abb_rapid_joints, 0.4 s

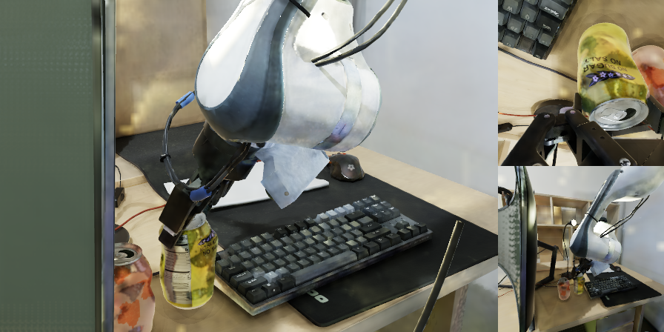R joints 22 17 22 -143 41 191 -38, 456 345 121, 38 30 -88, -59 81 3, 66. Camera -197 609 484, 81 -45 -37, -48 -87 0
MoveAbsJ [22.3,17.0,22.2,-142.7,41.2,191.1,-38.1], vmax, fine, tool0;
g_MoveTo 66.2;

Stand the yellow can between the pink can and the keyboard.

MoveAbsJ [17.5,20.1,26.6,-143.4,38.3,195.8,-38.7], vmax, fine, tool0;
g_MoveTo 65.9;
